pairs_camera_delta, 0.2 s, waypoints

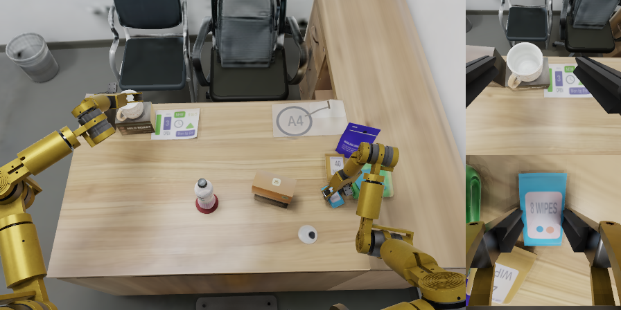R 398 159 1377, 1 45 90, -91 37 -17, 46. L -389 -216 1255, -1 -26 97, 100 -3 0, 90. Camera 1324, -2 -45 -89

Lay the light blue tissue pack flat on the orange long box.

R: position x=-1 y=-8 z=-16 rotation rx=+0.0 ry=-0.3 rz=-0.5 grip=-7 | L: position x=+0 y=+0 z=+0 grip=+1
